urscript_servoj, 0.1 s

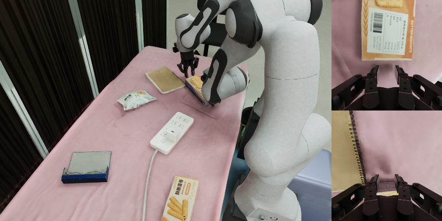R joints -15 20 2 -133 -3 141 -17, 455 -361 42, -20 3 -98, -62 -78 10, 32. L joints -38 23 -20 -143 -12 178 -51, 257 -196 31, 1 -26 -96, -61 -76 20, 32. Camera 148 724 827, 28 -66 -69, -92 -39 0
servoj([-0.2692, 0.3434, 0.0336, -2.3228, -0.0457, 2.4638, -0.2995]) # right
rq_move(159) # right
servoj([-0.6661, 0.3930, -0.3560, -2.5015, -0.2127, 3.1001, -0.8986]) # left
rq_move(159) # left

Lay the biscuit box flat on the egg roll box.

servoj([-0.2652, 0.3448, 0.0348, -2.3271, -0.0474, 2.4669, -0.2931]) # right
servoj([-0.6595, 0.3853, -0.3608, -2.5024, -0.2120, 3.0928, -0.8940]) # left
